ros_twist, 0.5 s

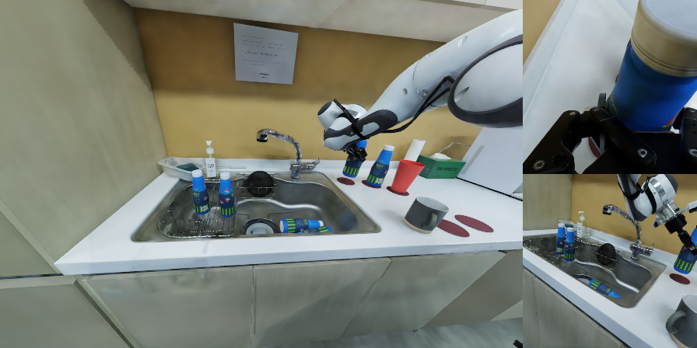R 781 -213 149, 9 -75 -65, -99 -13 1, 67. Camera 122 382 379, 89 -13 -43, -12 -99 5

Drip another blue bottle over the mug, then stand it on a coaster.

twist: {linear: {x: 0.003, y: 0.000, z: -0.029}, angular: {x: -0.02, y: 0.00, z: 0.00}}
gripper: {position: 0.027}
